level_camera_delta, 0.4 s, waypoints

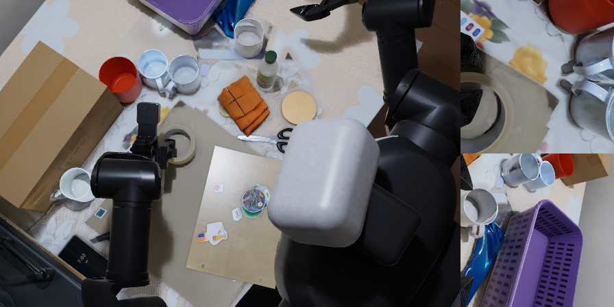R 143 1076 582, -80 59 14, 18 2 98, 92. L -178 1255 263, 4 91 42, 100 0 -8, 23. Camera 1290, 0 98 18, 100 0 0

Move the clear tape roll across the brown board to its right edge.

L498500500500500500477
